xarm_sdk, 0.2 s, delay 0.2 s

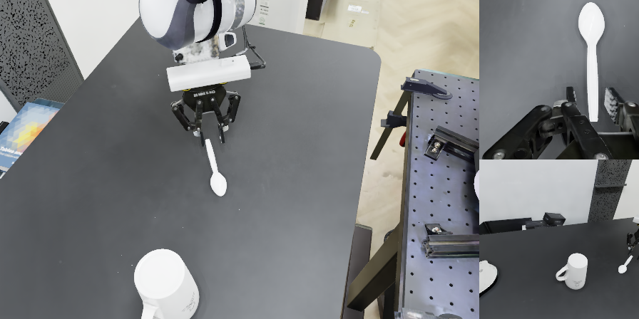R 558 -7 33, -23 35 -91, 87 50 -3, 36. Camera 370 436 620, 16 -56 -81, -96 -28 0
arm.set_servo_cartesian([558.1, -7.2, 33.4, -178.2, -24.5, 119.1])
arm.set_gripper_position(350)

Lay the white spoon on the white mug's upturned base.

arm.set_servo_cartesian([567.5, -6.5, 13.5, -179.8, -25.3, 120.0])
arm.set_gripper_position(345)
